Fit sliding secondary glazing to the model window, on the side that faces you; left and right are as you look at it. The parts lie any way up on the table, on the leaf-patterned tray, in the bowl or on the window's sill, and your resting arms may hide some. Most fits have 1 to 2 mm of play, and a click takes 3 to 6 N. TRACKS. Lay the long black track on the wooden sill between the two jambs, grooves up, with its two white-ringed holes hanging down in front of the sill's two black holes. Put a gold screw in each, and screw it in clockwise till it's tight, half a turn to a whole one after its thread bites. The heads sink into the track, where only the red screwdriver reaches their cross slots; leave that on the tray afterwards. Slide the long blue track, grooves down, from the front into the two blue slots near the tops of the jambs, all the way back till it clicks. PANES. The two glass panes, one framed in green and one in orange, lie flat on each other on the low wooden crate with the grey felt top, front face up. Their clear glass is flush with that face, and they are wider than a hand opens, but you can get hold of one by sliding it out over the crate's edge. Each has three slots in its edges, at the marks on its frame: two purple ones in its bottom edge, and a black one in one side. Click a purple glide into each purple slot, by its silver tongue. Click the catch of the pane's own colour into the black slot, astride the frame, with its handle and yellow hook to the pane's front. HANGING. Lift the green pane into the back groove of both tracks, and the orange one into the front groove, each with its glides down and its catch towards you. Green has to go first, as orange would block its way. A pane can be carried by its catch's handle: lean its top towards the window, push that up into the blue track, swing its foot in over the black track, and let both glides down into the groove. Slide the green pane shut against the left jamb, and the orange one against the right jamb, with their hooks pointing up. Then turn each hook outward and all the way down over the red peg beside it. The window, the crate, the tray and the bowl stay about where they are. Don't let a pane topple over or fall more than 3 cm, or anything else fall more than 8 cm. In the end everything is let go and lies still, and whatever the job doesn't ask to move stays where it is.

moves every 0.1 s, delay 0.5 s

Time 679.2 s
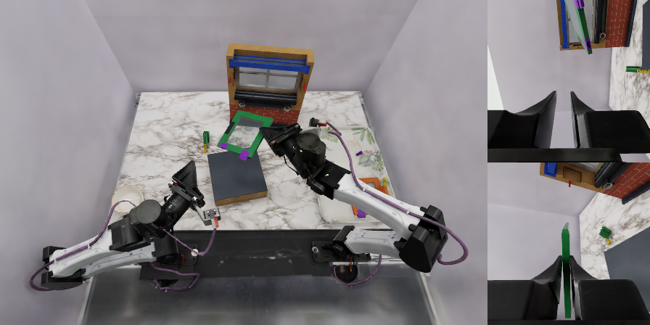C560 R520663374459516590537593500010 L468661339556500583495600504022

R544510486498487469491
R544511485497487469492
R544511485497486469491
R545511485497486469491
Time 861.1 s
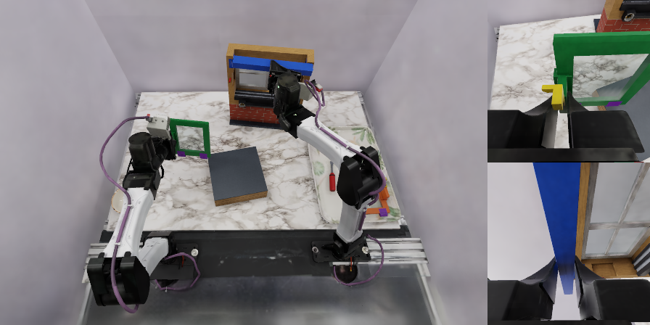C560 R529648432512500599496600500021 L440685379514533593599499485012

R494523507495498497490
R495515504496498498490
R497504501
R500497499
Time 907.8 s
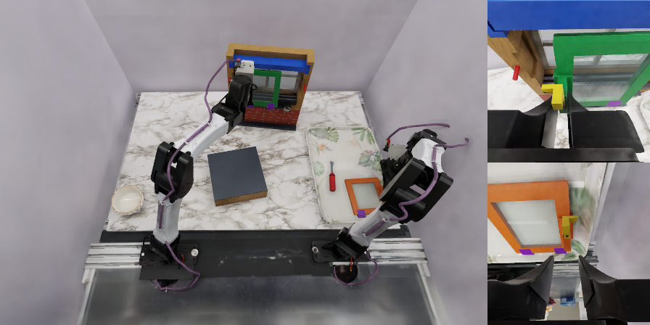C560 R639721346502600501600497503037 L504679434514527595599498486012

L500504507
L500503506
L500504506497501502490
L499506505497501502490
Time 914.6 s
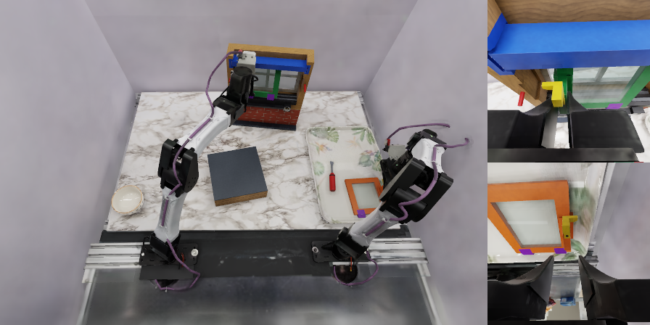C560 R639721346503600501600497503037 L504673441512521597599501487012

L500496499
L500496499
L500496499
L500496499
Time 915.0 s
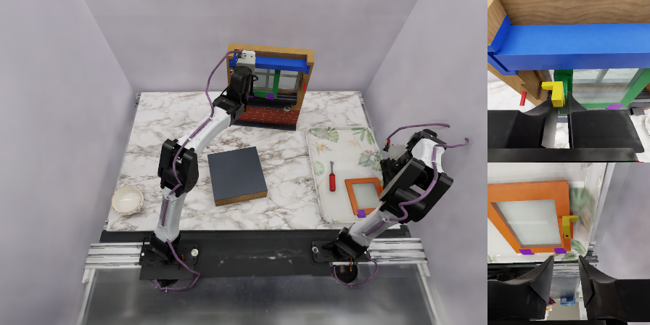C560 R639721346503600501600497503037 L503673441511521597599500488012

L500497499
L500496499
L500497499
L500497499
L500497499
L500497499
L500497499
L500497499
L500497499
L500498499
L500498500
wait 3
L501498500502500500490
L502498501504500500490
L503499502506500499490
L503499502507500499490
L503498503509500499490
L503498504509500499490
L503498505509500499490
L502498505509500499490
L502498505509500499490
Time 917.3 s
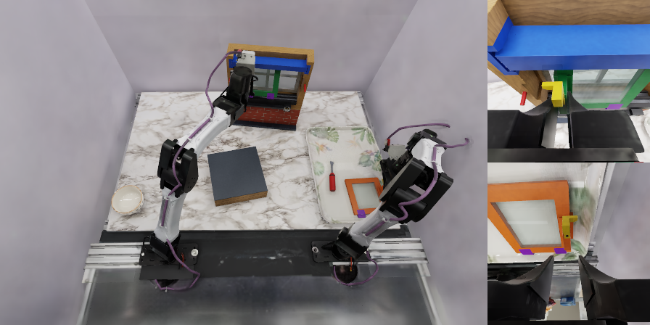C560 R639721346503600501600497503037 L504673441512519597599500488012

L502498505510500499490
L501498505510500499490
L501498506510500499490
L501498506510500499490
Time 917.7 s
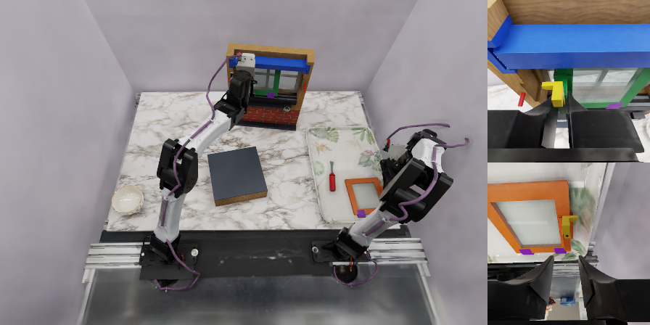C560 R639721346503600501600497503037 L504673442512514598599500488012

L501498506510500499490
L501498506511500499490
L501499507511500499490
L501499506510500499490
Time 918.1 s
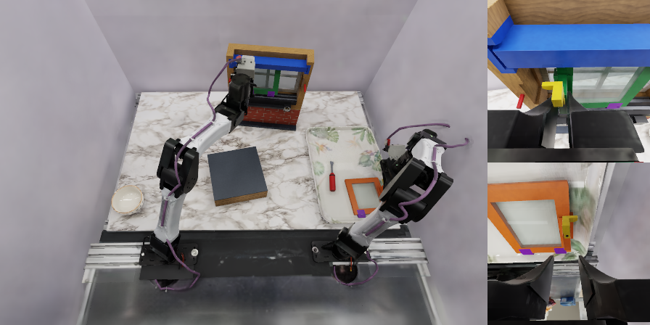C560 R639721346503600501600497503037 L504673442512508599599500488012

L501499506508500499490
L501499506507500499490
L501499506506500499490
L501499506506500499490
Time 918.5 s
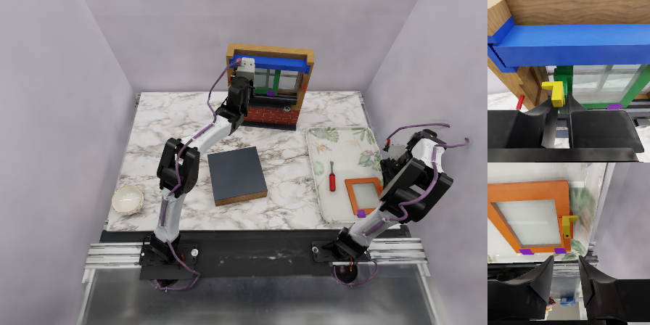C560 R639721346503600501600497503037 L504673443512503599599500488012

L502498505506500499490
L502498505505500499490
L502498503504500499490
L502498502503500499490
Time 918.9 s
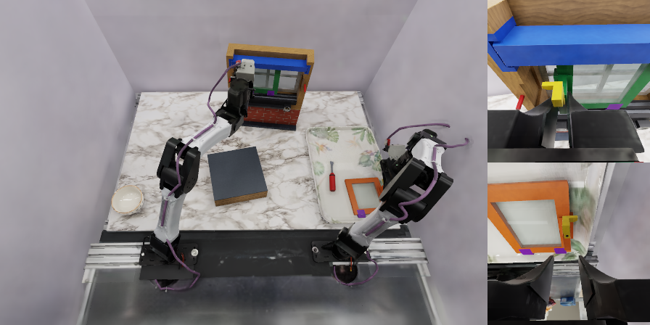C560 R639721346503600501600497503037 L504673443512501599599501488012

L501498501
L501498500
L500498500
hold
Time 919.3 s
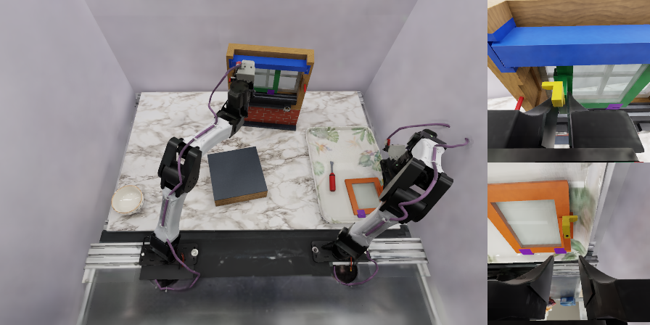C560 R639721346503600501600497503037 L504673444511497599599501489012

hold
L500500500
L501502501
L501504501499500500490
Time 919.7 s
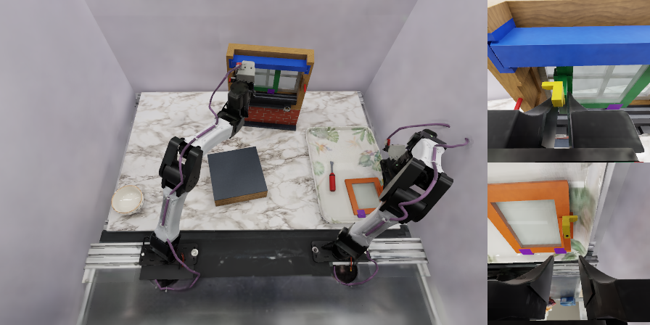C560 R639721346503600501600497503037 L504673444511495599599501489012

L501506502
L501507502
L501509502
L502511502497500501490
L502513502496500501490
L502515502496500501490
L501517502496500502490
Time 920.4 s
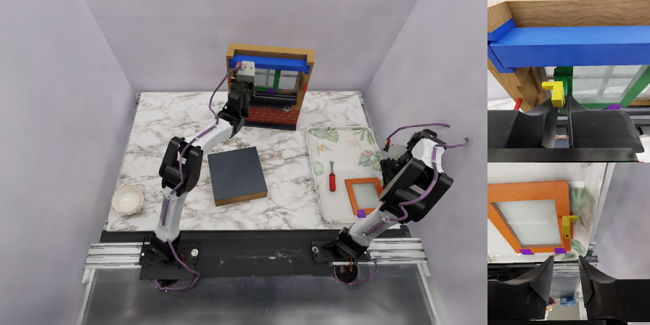C560 R639721346503600501600497503037 L504673444511495599599501489012

L501517502495500502490
L501517502495500502490
L501517502495500502490
L501517502495500502490
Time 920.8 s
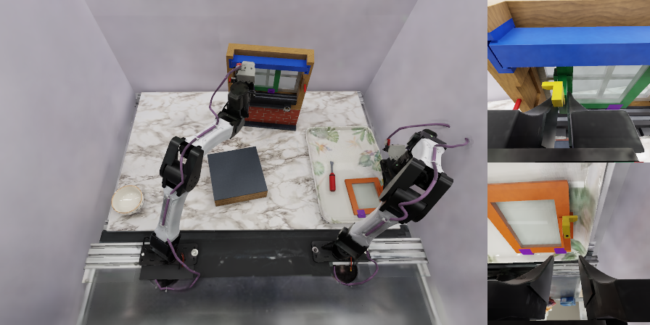C560 R639721346503600501600497503037 L504673445511494599599500489012

L501517501495500502490
L501517501495500502490
L501516501495500502490
L501516501495500502490
